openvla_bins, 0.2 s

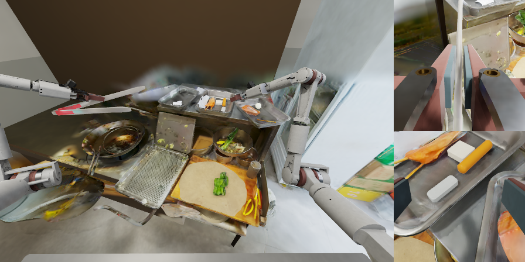R 217 -174 721, -40 2 92, 89 -25 39, 75. L -463 -157 641, 62 2 78, 69 45 -56, 7. Base. Head 0 38. Camera 787, 0 -78 -62

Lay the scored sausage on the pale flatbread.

192 145 131 124 128 116 249 128 128 128 128 128 128 0 128 128 128 128 128
